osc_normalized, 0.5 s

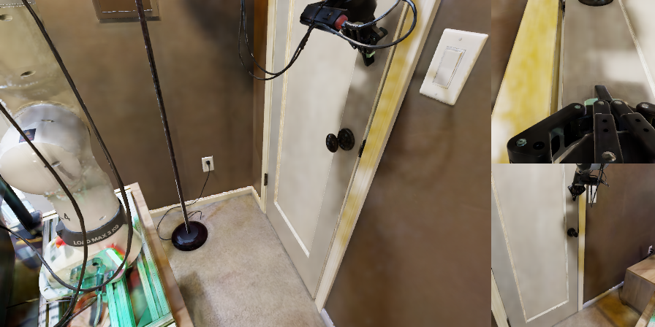R 674 -104 1127, 51 -12 -85, 22 98 0, 0. Camera 98 -499 1285, 40 70 -59, 86 -51 -1

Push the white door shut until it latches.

[0.079, -0.012, 0.000, 0.000, 0.000, 0.000, 0.99]
